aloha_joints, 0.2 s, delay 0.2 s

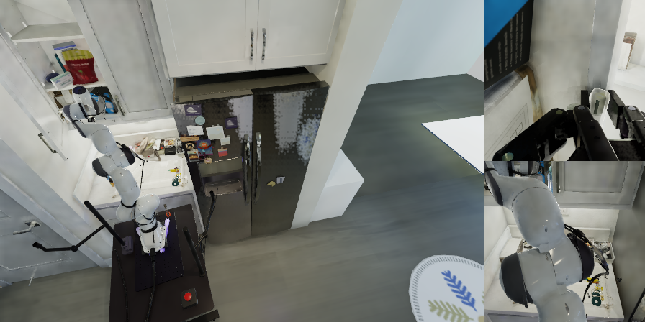R joints 12 9 5 -71 3 110 -71, 671 200 543, 46 20 -87, -89 13 -44, 21. Camera -940 -346 1503, 65 -24 -72, -34 -94 0
[0.203, 0.149, 0.084, -1.243, 0.046, 1.912, -1.245, 0.23]

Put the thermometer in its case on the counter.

[0.197, 0.045, 0.083, -1.321, 0.062, 1.884, -1.254, 0.00]
